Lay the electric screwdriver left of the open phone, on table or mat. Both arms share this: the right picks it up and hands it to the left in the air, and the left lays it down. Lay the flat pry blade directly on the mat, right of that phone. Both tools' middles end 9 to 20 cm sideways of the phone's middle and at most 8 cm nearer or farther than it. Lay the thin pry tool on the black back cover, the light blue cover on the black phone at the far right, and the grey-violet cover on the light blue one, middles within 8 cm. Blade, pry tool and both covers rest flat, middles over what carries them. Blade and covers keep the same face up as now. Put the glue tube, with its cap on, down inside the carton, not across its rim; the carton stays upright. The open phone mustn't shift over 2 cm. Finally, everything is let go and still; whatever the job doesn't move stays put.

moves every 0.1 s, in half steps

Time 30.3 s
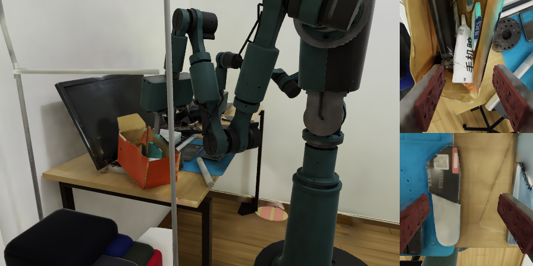C517 R516585530493600502530500596062e586536554 L475557435480596518565500576038e514554405

R555502591498492492514
R554512589497494490517
R551512579498494492514
R533520550500496496505
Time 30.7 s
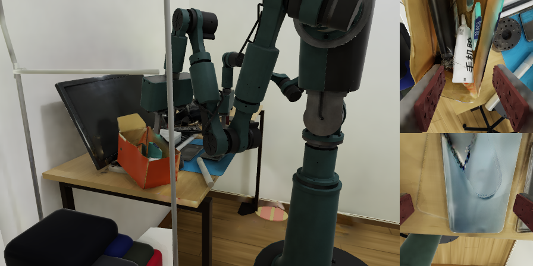C517 R527587547499600501525500597085e593542566 L475557435480596518565500576038e514554405

R515528523
R506514506
R501502502
hold
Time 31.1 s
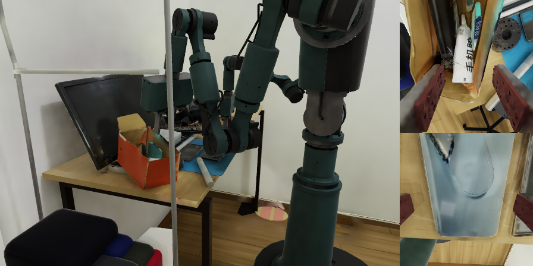C517 R529590549500600500524500597085e595544567 L475557435480596518565500576038e514554405

hold
R501510502
R502518503499498498500
R502520503
R501518502
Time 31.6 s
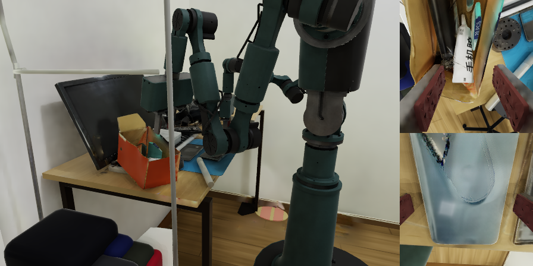C517 R529593549500600500524500597085e596544567 L475557435480596518565500576038e514554405

R500510500
hold
hold
hold
R500504500
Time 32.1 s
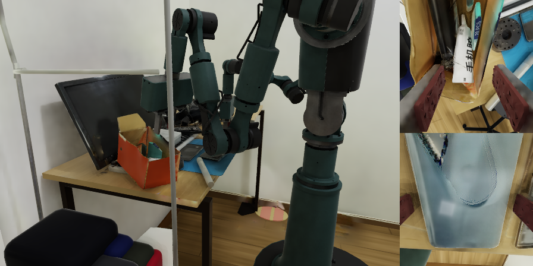C517 R529594549500600500524500597085e596545567 L475557435480596518565500576038e514554405

R500506500
R501506502
R500506500
hold
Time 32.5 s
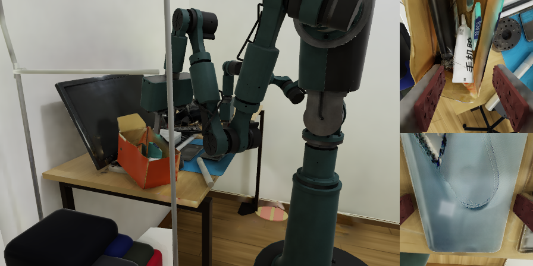C517 R529595549500600500524500597085e597545567 L475557435480596518565500576038e514554405

R500502500
R500504500
R500506500
R500500500
R500500500
R500500500
R500498500
R502498499
